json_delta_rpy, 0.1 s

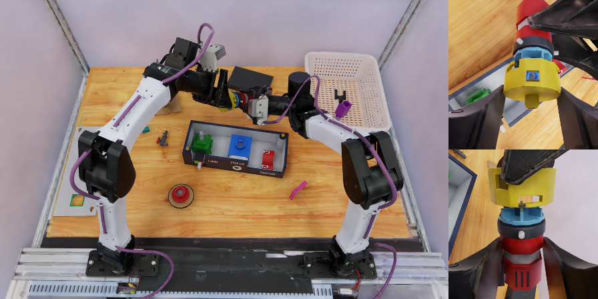R 447 -31 201, 25 95 -19, 63 -1 78, 44. L 420 29 231, 35 -69 -63, -59 -69 43, 58. Camera -171 17 974, 50 1 -87, 1 -100 0

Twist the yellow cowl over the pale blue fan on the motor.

{"right": {"grip": 0.00}, "left": {"position": {"x": 3.0, "y": -4.4, "z": -0.6}, "rotation": {"roll": -0.4, "pitch": -0.2, "yaw": 0.1}, "grip": 0.21}}
